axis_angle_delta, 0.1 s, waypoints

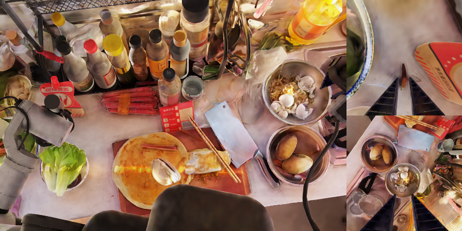R 424 -278 323, -5 19 -98, 50 85 14, 32. L 267 413 12, 11 24 -96, 91 -42 0, 23. Camera 137 27 1096, 21 4 -98, 18 -98 0

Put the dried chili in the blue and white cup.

right position: 0.0 -0.1 -0.1; gripper: 3.2
left position: -0.2 0.0 -0.3; rotation: -0.70 0.36 0.62 0.9; gripper: 0.7
